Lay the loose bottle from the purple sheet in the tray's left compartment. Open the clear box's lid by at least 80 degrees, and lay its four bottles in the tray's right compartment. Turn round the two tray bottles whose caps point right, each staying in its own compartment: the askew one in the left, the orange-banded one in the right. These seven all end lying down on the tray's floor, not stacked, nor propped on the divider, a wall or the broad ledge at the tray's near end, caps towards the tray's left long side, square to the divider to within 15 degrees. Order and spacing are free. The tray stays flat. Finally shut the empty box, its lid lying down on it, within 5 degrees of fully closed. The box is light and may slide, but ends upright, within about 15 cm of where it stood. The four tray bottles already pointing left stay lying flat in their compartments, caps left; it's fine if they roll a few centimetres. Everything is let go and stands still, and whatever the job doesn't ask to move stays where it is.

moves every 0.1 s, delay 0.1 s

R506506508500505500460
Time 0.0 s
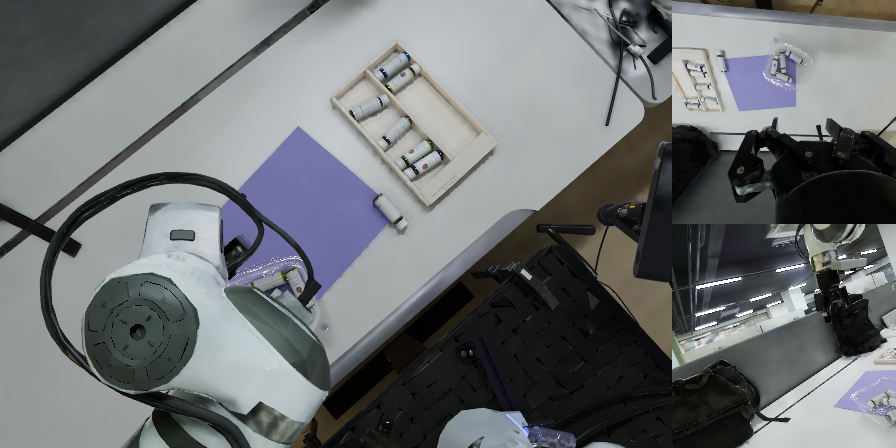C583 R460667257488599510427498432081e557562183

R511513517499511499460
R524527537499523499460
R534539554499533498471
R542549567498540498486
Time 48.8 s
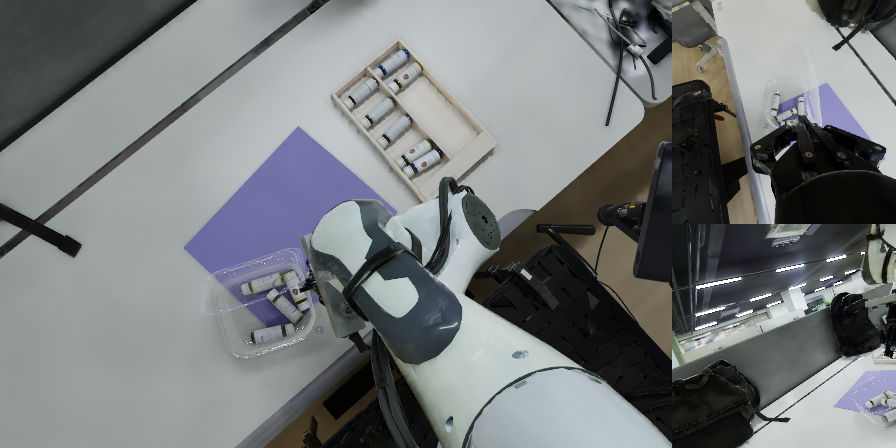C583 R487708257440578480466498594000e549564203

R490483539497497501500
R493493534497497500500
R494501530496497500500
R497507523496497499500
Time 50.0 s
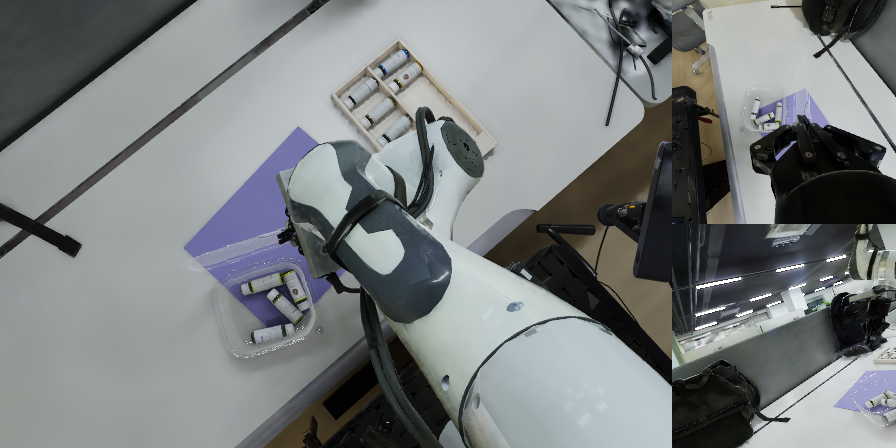C583 R481701274440577479465498594000e548566209

R503505502
R501504501
R499502500
hold
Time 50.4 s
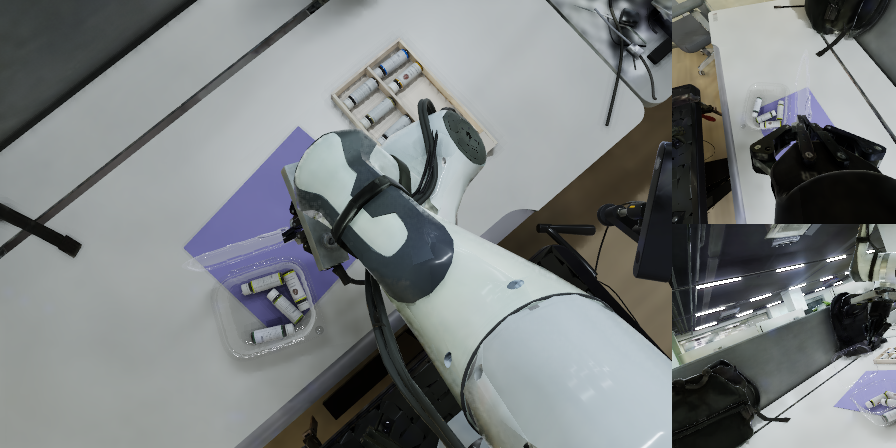C583 R482702274440577476464501593000e547567211

R499498498
R499497498
R499498498
R500498498
R500498498
R500498498
R500498499
R500498499
R501498499
R501498499
R501498499
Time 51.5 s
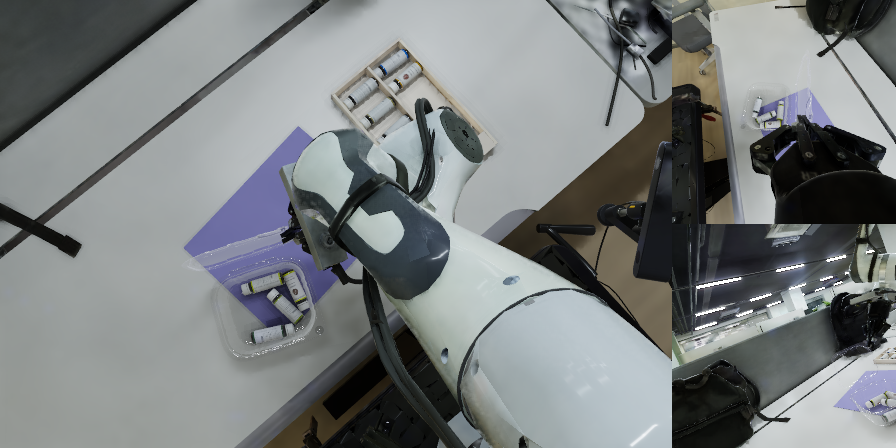C583 R481702274440576476463501593000e547567212

R501498499
hold
R501500498
R502501498
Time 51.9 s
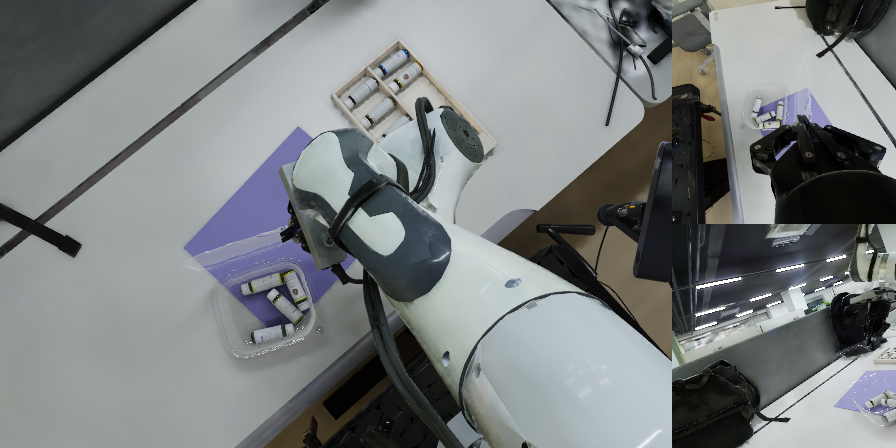C583 R481702274440576476463500593000e547567212

R501501499
hold
hold
hold
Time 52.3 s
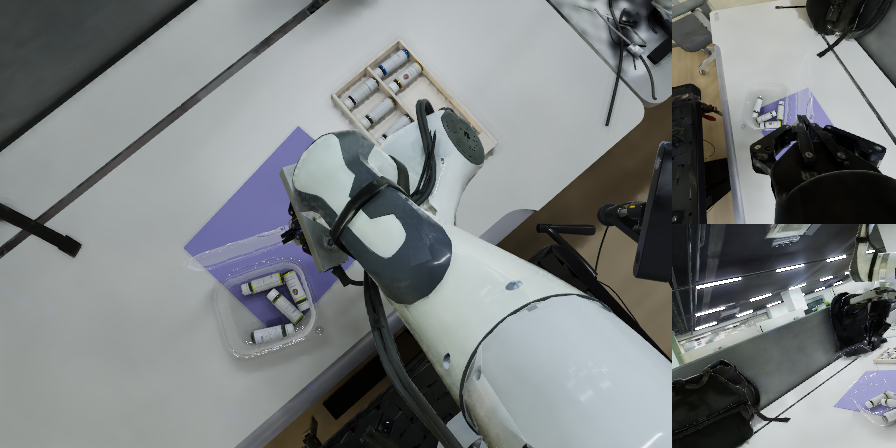C583 R482702274440577476463500593000e547566211

R502500494
R505500488
R509502470501500497500
R512502456501500494500
R514508438502499482528
R514511427502499471528
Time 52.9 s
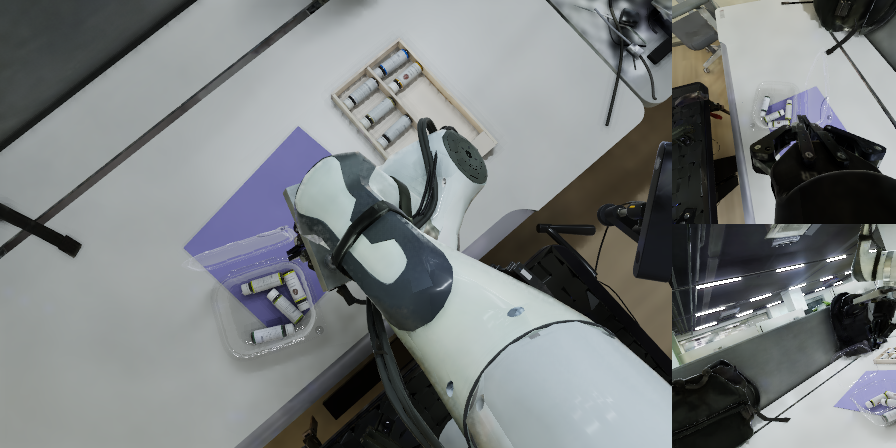C583 R484704265444579474461503592000e548565206

R509515422502499461527
R504516423502499457515
R483519444501501459500
R465525464500502461500
